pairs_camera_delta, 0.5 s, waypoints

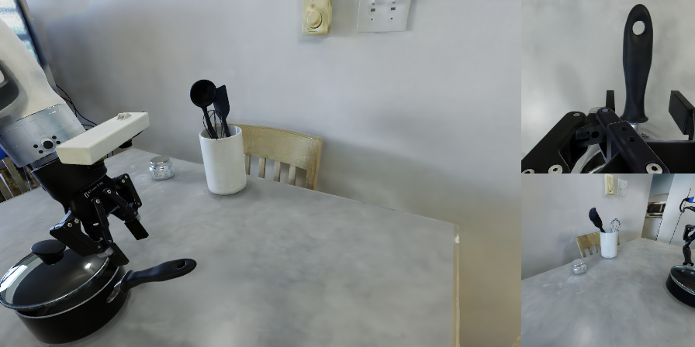R -201 112 438, 40 83 38, -15 47 -87, 54. Camera 443, -6 -88 -46

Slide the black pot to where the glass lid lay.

position x=+2 y=+55 z=+27 rotation rx=+0.0 ry=-0.1 rz=+0.1 grip=+1
